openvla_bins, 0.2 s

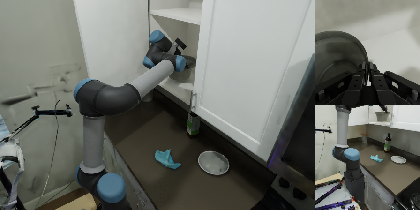R 177 -239 1226, 65 41 64, 33 60 -72, 6. Camera 1054, 0 -85 -53

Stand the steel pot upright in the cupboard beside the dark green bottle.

129 133 132 128 127 128 0
